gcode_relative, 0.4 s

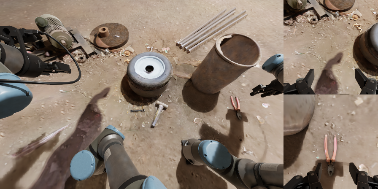R 296 -737 161, 0 0 -100, -23 -97 0, 62. L 371 365 416, 48 0 -88, 2 -100 1, 88. Camera 63 28 772, 44 -2 -90, -7 -100 -1

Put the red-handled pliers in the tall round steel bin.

T1 G91 G1 X-42.0 Y25.0 Z-68.4 A0.0 B0.0 C0.0 S61.6
